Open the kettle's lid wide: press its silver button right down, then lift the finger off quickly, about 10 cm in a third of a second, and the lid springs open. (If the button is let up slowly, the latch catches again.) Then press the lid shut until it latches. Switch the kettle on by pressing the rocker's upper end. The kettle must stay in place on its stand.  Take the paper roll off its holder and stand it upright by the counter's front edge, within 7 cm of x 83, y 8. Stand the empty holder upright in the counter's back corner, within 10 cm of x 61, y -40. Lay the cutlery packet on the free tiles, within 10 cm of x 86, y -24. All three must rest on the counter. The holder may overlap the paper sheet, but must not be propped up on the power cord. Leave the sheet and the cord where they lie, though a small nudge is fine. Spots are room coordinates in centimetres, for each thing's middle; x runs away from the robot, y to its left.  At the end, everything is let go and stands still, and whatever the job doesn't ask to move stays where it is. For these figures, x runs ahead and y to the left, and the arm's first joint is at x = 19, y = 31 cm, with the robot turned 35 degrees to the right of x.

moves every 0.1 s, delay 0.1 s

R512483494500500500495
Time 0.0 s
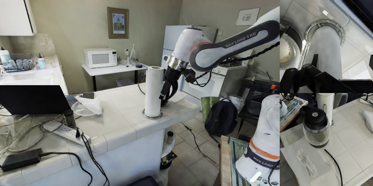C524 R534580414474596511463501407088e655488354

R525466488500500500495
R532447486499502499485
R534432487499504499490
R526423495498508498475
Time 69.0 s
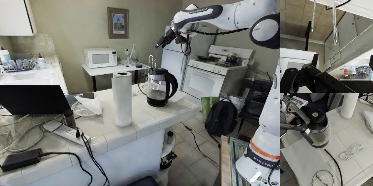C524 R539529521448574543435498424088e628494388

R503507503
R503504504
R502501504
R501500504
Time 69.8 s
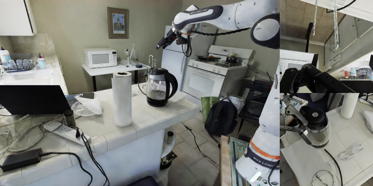C524 R541531521449574543435499424088e629494388

hold
hold
hold
hold
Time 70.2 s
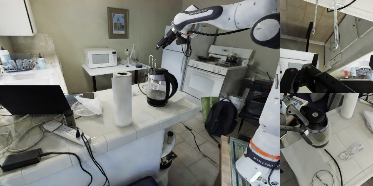C524 R540531521449574543435500424088e628494388

hold
hold
hold
hold
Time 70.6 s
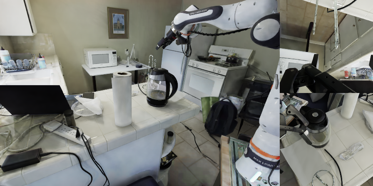C524 R540531521449574543435500424088e628494388

hold
hold
hold
hold
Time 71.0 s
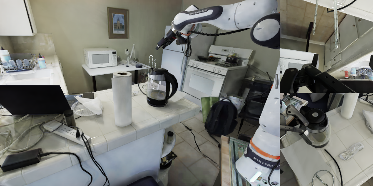C524 R540531521449574543435500424088e628494388

hold
hold
hold
hold
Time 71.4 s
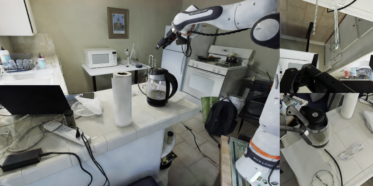C524 R540531521449574543435500424088e628494388

done
